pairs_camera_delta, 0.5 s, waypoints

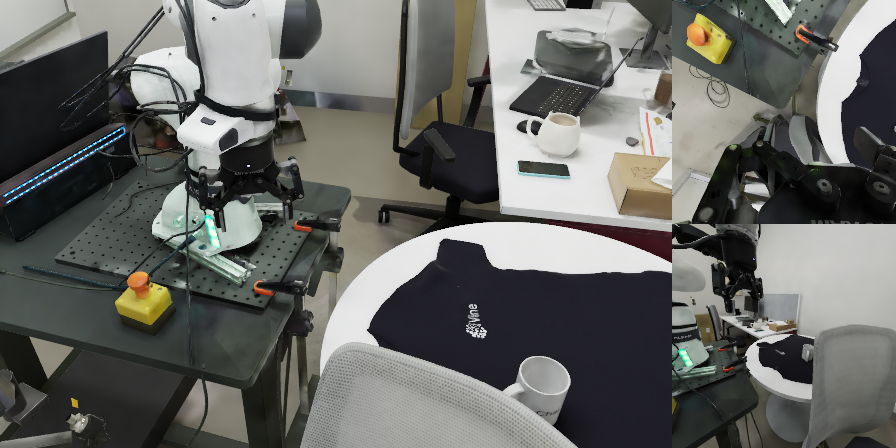R -120 3 893, 1 79 61, 98 -11 14, 88. Camera 907, 0 -80 -61

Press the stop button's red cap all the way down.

position x=-202 y=+39 z=+42 rotation rx=+3.6 ry=+28.4 rz=+21.9
